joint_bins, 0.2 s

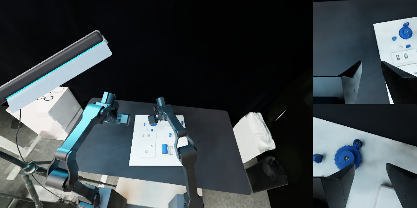R joints 20 130 110 -45 -1 -1, 509 -64 66, 40 15 -90, 36 -93 0, 50. L joints -9 93 92 -61 -1 -3, 386 189 212, 46 -6 -89, -11 -99 1, 32. Camera -44 -67 861, 66 4 -75, 7 -100 1

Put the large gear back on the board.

132 130 129 132 129 129 149 128 128 128 128 128 128 95
